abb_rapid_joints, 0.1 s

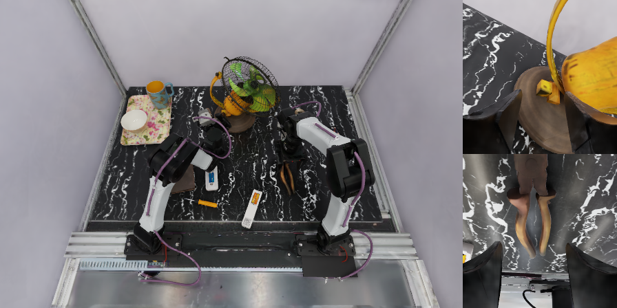R joints 19 107 77 -60 0 11, 286 -196 60, 1 0 -100, 13 -99 0, 72. L joints -33 129 61 71 -41 -24, 512 90 99, 99 13 5, 10 -89 44, 53. Camera -176 9 951, 51 2 -86, 1 -100 -2
T_ROB_R: MoveAbsJ [18.9,106.8,77.2,-60.3,-0.1,11.3], vmax, fine, tool0;
T_ROB_R: g_MoveTo 72.5;
T_ROB_L: MoveAbsJ [-33.3,129.0,60.8,71.4,-40.7,-24.2], vmax, fine, tool0;
T_ROB_L: g_MoveTo 53.3;

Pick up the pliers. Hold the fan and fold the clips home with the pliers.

T_ROB_R: MoveAbsJ [19.2,107.1,78.0,-61.7,-0.5,10.9], vmax, fine, tool0;
T_ROB_R: g_MoveTo 71.8;
T_ROB_L: MoveAbsJ [-33.1,129.4,61.4,73.1,-40.4,-23.2], vmax, fine, tool0;
T_ROB_L: g_MoveTo 52.8;
